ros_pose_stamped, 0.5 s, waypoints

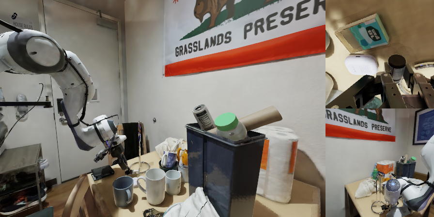R 534 203 40, 32 -31 -90, 40 90 -17, 25. Camera 248 -463 481, 63 77 -12, 78 -63 0
pose: {position: {x: 0.5337, y: 0.2029, z: 0.0401}, orientation: {x: 0.181, y: 0.957, z: -0.127, w: 0.190}}
gripper: {position: 0.0255}

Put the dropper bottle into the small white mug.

pose: {position: {x: 0.5304, y: 0.1156, z: 0.1677}, orientation: {x: -0.048, y: 0.970, z: -0.232, w: 0.048}}
gripper: {position: 0.0004}
